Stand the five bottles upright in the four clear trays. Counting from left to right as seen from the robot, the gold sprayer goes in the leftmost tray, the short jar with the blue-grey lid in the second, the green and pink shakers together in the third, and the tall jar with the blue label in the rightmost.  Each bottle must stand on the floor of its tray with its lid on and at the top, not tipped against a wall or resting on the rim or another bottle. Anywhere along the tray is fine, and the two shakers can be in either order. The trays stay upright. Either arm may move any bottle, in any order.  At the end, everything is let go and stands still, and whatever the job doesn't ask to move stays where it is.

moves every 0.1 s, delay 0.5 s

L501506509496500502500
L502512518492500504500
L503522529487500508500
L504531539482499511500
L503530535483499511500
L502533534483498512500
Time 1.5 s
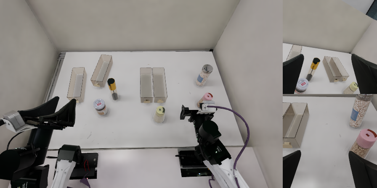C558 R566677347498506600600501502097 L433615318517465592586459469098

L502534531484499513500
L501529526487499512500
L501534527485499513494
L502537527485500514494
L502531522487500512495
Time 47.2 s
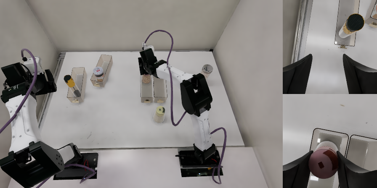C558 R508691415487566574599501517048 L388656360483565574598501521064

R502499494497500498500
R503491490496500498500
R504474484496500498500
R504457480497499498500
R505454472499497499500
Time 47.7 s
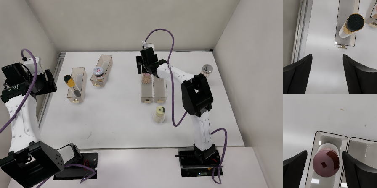C558 R508687416486564576599502517072 L388656360483565574598501521064

R507460463499495499500
R510478460497495498500
R512500454494493497505
R512516452493492496505
R512524449492491495500
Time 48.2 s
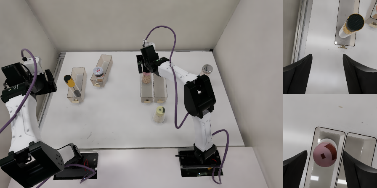C558 R509681413486565575598501517072 L388656360483565574598501521064

R506517463495493497500
R503509466498492499500
R504508465499492500500
R508514457498491499500
R505512466497492499500
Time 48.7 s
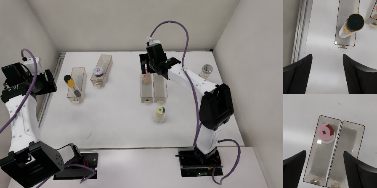C558 R513669398481563575597502523077 L388656360483565574598501521064

R503511467498491499500
R504513466498491499500
R507520456496490498500
R505517465496492498500
R504513466497492498500
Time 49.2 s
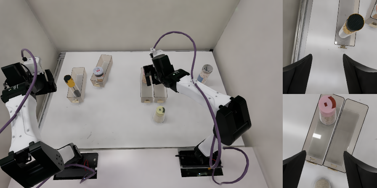C558 R518670383476565572595501531077 L388656360483565574598501521064

R506516464497492498500
R509522455495491497500
R507519464495492497500
R507516465496492497500
R507520466494493496500
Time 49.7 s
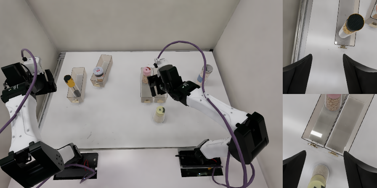C558 R521670370469563571592502539077 L388656360483565574598501521064

R509526462493493494500
R509523465493494494500
R507522473493495494500
R507522477493497494500
R507523480492497494500
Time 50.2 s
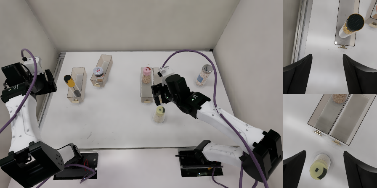C558 R524670357462560570589502546077 L388656360483565574598501521064

R506523481492497494500
R506521483492498494500
R505521484493498494500
R505521484492498494500
R506522484492499494500
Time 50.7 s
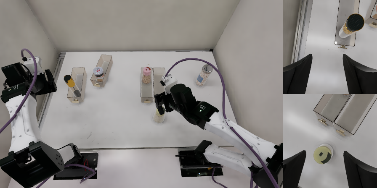C558 R526670347457559568585502552077 L388656360483565574598501521064

R506520487493500494500
R505521489493500494500
R505521492493501494500
R505520495493501494500
R505520496493502494500
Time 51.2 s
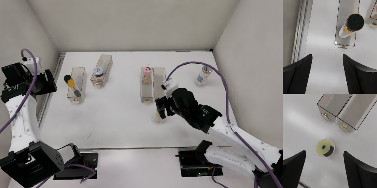C558 R527671343455559567584502554077 L388656360483565574598501521064

R505519496493502494500
R505519496493502494500
R504518497494501495500
R503514498495501496500
R502508498497501498500
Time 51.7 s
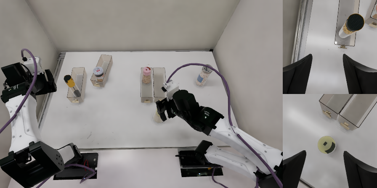C558 R527671341454560566583502556077 L388656360483565574598501521064

hold
hold
R499498501
R499498501
R499498501
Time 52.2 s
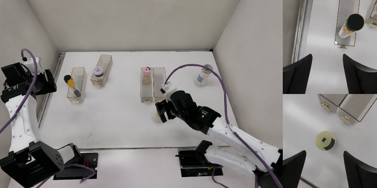C558 R528676340458566563583501555077 L388656360483565574598501521064

R499498501
R499498501
R499498501
R499498501
R499498501
R499498501
R499498501
R499498501
R499498501
R499498501
R499498501
R497504504
R494510507
R491520512
R490530515
R490535516
R489533517
R489524516503499502500
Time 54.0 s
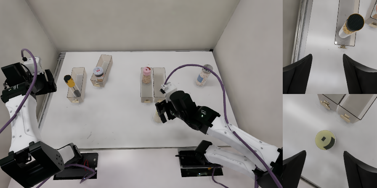C558 R528677340459566562584501554077 L388656360483565574598501521064

R491517514503499503500
R494509510503499503496
R497504507502499503500
R499502503502498502489
R501504500501498501492
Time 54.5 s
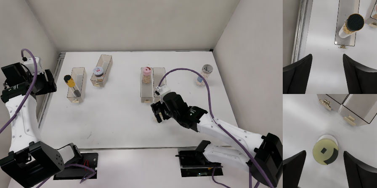C558 R524688344460569561584500554077 L388656360483565574598501521064

R502506498500498500488
R503506498499498499493
R502504498499498499488
R501502499500499500493
R500501499500499500471
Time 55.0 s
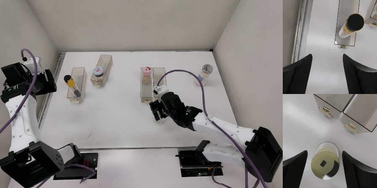C558 R522690348459565563584501554068 L388656360483565574598501521064

R500501499500500500476
R500499500500500500482
R500499500500500500483
R498491501501500501483
R497483503502500502490
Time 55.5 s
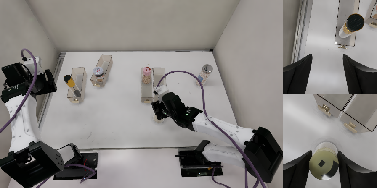C558 R523692347459566563584501555050 L388656360483565574598501521064

R494467506504501504490
R492451508506502506490
R490431514506506506490
R488415519507511507490
R491430517506511506490
R492438522504514505490
R493451527500516502490
R491457536498518500490
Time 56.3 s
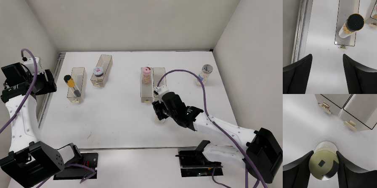C558 R523689347459567562584501555047 L388656360483565574598501521064

R487456544501519502490
R489461543503518503490
R491473544502518503490
R491480546502518503490
R491483545503517503490
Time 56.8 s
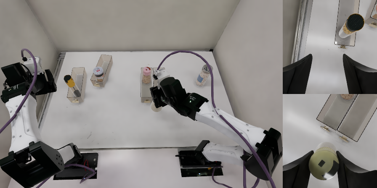C558 R518667354463563568588502547047 L388656360483565574598501521064

R492491541503516502490
R494495535503514501490
R496497532502513501490
R497496528502512501490
R498491523503510501490
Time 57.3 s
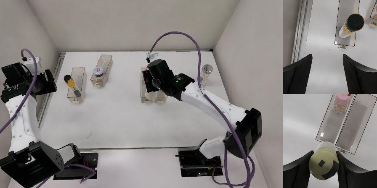C558 R512661369474565571594502533047 L388656360483565574598501521064

R499488519505509502490
R500487517505509502490
R500488516506508502490
R499488517506508502490
R499489517506508502490
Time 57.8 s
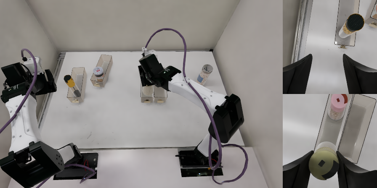C558 R509667379483569571597500524047 L388656360483565574598501521064

R498488518506508503490
R497487519506508503490
R497483518507507504490
R498480517508507504490
R499478515508507504490
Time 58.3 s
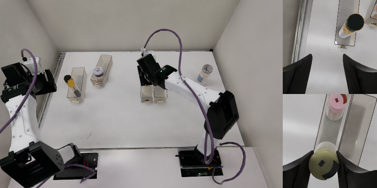C558 R508670381486570570598498521047 L388656360483565574598501521064

R499477515508506504490
R499477514508506504490
R499478514508506504490
R499480513507505504490
R499486509505504503490
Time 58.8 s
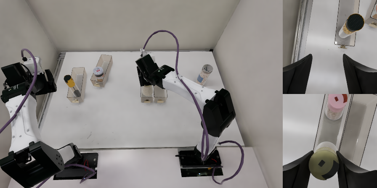C558 R508673382488571569598498519047 L388656360483565574598501521064

R500493505503502501490
hold
hold
R499502498
R499502498
R499502498
